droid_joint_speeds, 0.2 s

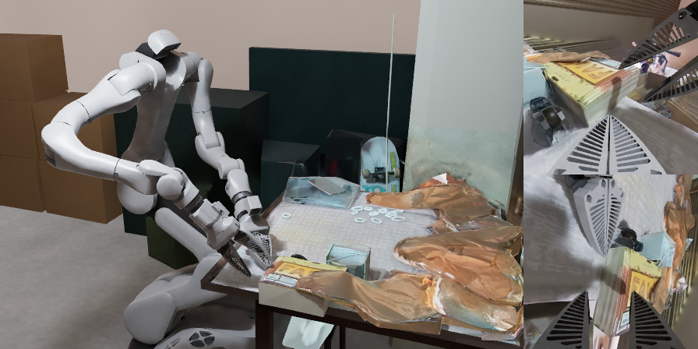R joints -117 -65 25 -118 -27 -1 33, 485 -374 74, 67 18 -72, 69 19 69, 70. L joints 63 0 49 -92 -5 34 0, 484 -290 29, 57 -67 -47, -76 -64 0, 0. Camera 976 -1663 851, -33 88 -34, 94 35 0

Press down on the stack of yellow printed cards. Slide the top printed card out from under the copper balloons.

[0.31, -0.17, -0.32, 0.18, 0.08, -0.04, -0.08, 0.42, -0.10, -0.05, -0.04, 0.17, -0.02, -0.07, -0.05, 1.00]
